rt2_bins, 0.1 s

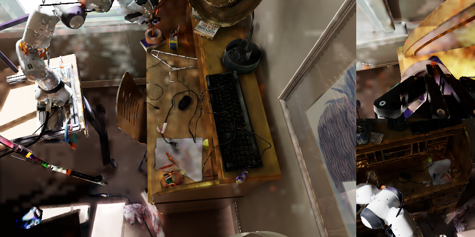R 688 340 140, 17 43 -89, 92 -39 0, 6. Camera 497 -978 1320, 12 43 -90, 96 -28 -1

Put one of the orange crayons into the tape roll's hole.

0 127 126 123 128 128 128 255
